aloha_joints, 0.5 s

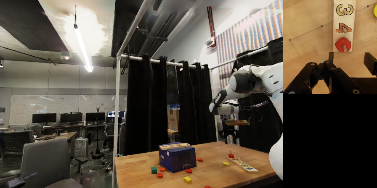R joints -42 26 0 -92 0 121 -12, 509 -460 119, 2 -2 -100, 51 86 -1, 52. Camera -63 498 392, 91 -40 14, -39 -92 -4
[-0.733, 0.454, -0.004, -1.613, 0.004, 2.105, -0.218, 0.63]

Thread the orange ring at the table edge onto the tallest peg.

[-0.734, 0.407, -0.005, -1.664, 0.003, 2.083, -0.219, 0.62]
